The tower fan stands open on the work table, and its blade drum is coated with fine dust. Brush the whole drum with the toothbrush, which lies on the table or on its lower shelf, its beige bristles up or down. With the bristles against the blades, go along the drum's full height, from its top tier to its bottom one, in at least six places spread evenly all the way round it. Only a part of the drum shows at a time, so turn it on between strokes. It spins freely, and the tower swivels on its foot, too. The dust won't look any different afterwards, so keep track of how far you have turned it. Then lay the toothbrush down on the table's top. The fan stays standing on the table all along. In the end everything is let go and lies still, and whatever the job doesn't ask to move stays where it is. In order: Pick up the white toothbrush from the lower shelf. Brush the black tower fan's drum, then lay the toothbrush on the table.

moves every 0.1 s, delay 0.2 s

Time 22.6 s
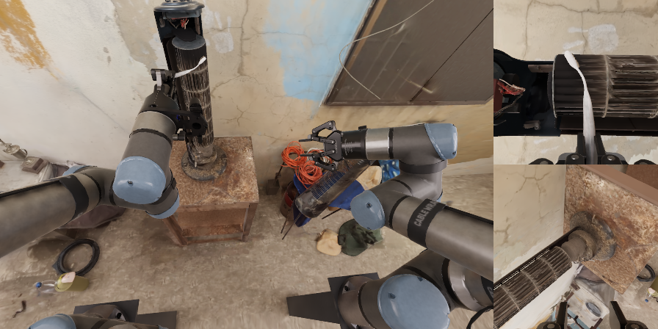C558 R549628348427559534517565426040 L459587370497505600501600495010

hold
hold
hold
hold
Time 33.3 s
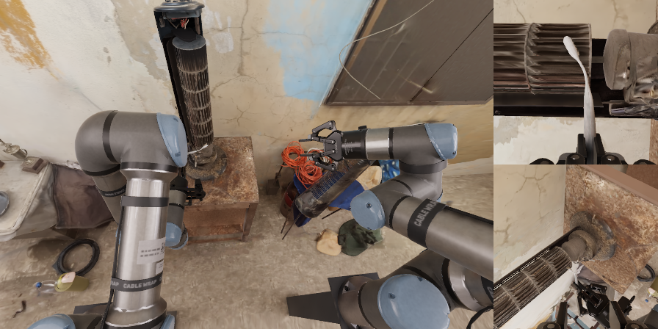C558 R549628349427559534517565426040 L451672371497505600501600495009

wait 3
L499498496
L499497492
L496481490
L493467489
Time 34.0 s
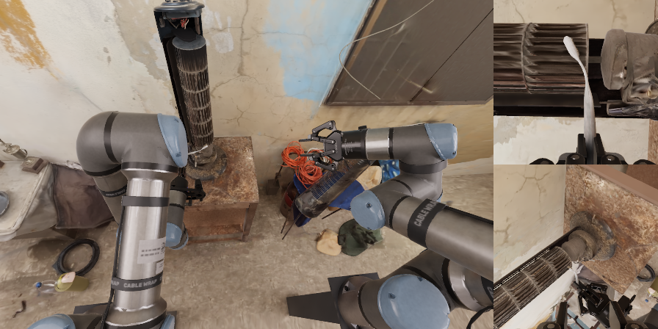C558 R549628349427559534517565426040 L451672371497505600501600495009

L489439492
L486417495
L484398499
L483387501
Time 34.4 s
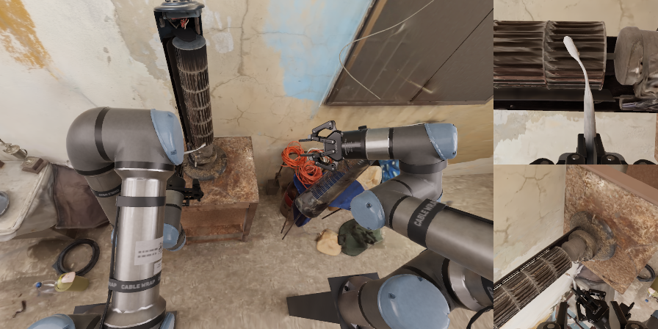C558 R549628349427559534517565426040 L450665369497505600501600495009

L483380502
L483377503
L483376505
L483375506
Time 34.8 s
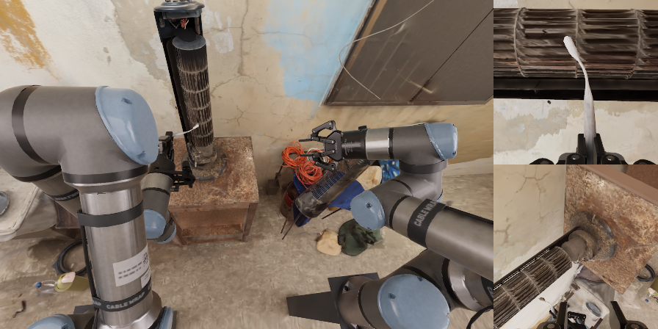C558 R549628349427559534517565426040 L446639370497505600501600495009

L484381507
L486387507
L490408508
L493427508
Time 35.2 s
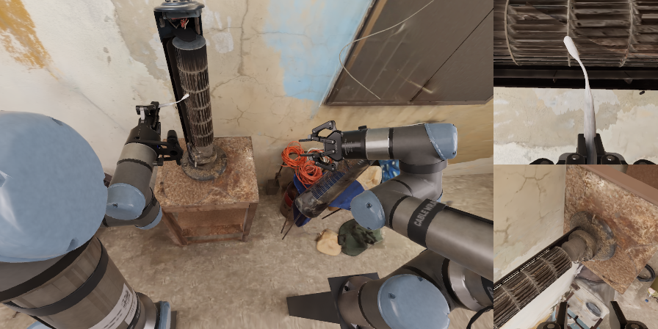C558 R549628349427559534517565426040 L441610372497505600501600495009

L498451507
L503468508
L507481507
L510488506
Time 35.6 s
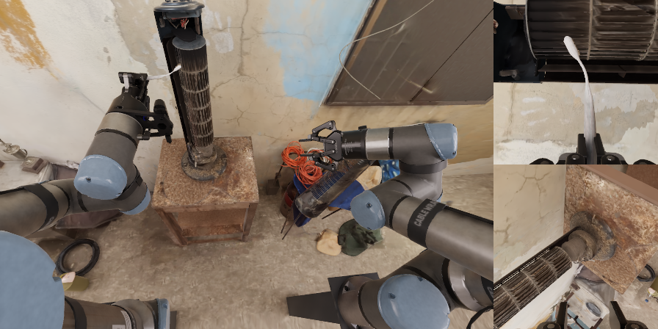C558 R549628349427559534517565426040 L440592374497505600501600495009

L512491503
L514493501
L515494500
L516495499
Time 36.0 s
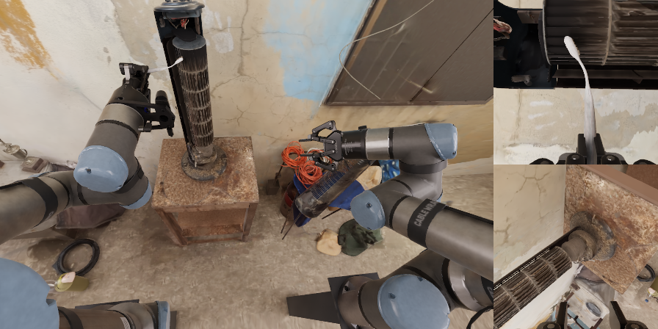C558 R549628349427559534517565426040 L441588375497505600501600495009

L517496500
L517497501
L515498502
L513499503
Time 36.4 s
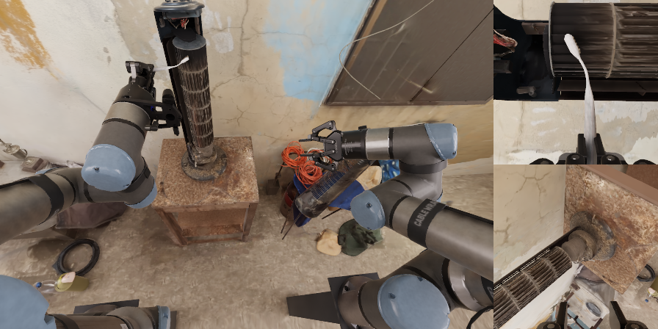C558 R549628348427559534517565426040 L445587375497505600501600495009

L509504502
L506510501
L503522500
L502533499
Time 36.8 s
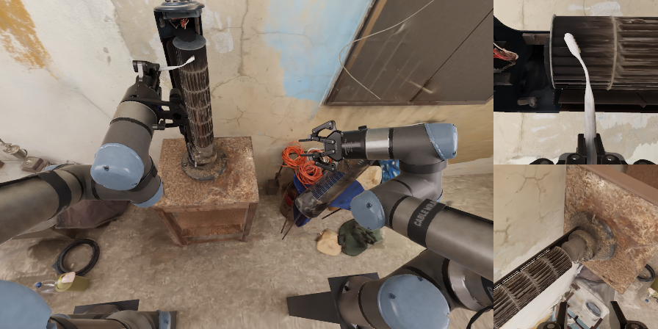C558 R549628348427559534517565426040 L448587376497505600501600495009

L501545498
L500553497
L500558497
L500561496
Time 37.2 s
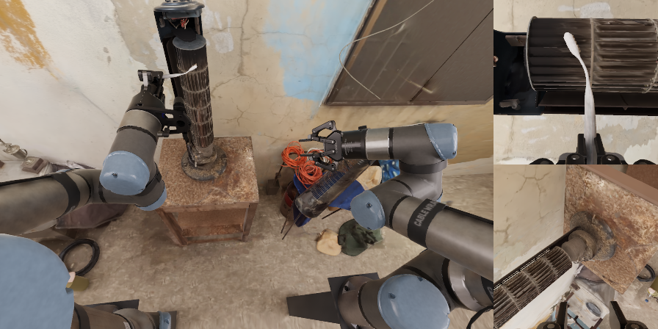C558 R549628348427559534517565426040 L449594376497505600501600495009

L500563496
L500564496
L499564496
L499564497
